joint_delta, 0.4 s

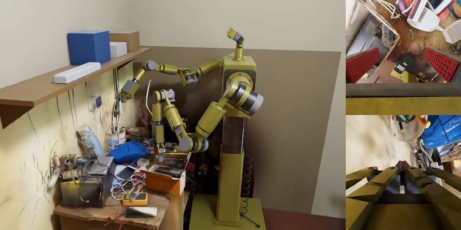R joints -28 97 -131 50 49 -57 -22, 758 -58 299, 46 61 -65, -81 58 -3, 0. L joints -120 -90 132 -107 -23 131 -81, 414 299 129, -3 6 -100, 46 -88 -7, 83. Camera 126 1768 928, 13 -93 -34, -99 -14 0

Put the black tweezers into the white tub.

L519448600626529354286500
